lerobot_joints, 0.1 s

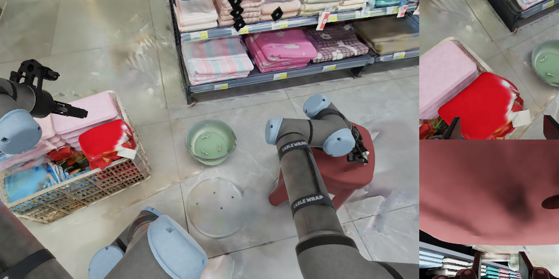R joints -77 -103 -96 -89 40 -68, 571 -466 445, -3 -79 -62, 100 -3 -1, 44. L joints -23 -66 -103 -89 64 64, 374 486 604, 48 0 -88, 0 -100 0, 87. Camera 87 -38 1171, 47 14 -87, 28 -96 0
{"right_j1.pos": -77.3, "right_j2.pos": -103.5, "right_j3.pos": -96.2, "right_j4.pos": -88.6, "right_j5.pos": 40.4, "right_j6.pos": -67.9, "right_grip.pos": 50, "left_j1.pos": -23.1, "left_j2.pos": -66.5, "left_j3.pos": -103.1, "left_j4.pos": -88.6, "left_j5.pos": 63.8, "left_j6.pos": 63.8, "left_grip.pos": 99}

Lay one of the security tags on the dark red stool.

{"right_j1.pos": -77.3, "right_j2.pos": -103.7, "right_j3.pos": -96.4, "right_j4.pos": -88.1, "right_j5.pos": 40.6, "right_j6.pos": -67.8, "right_grip.pos": 5, "left_j1.pos": -23.1, "left_j2.pos": -66.5, "left_j3.pos": -103.1, "left_j4.pos": -88.6, "left_j5.pos": 63.8, "left_j6.pos": 63.8, "left_grip.pos": 99}
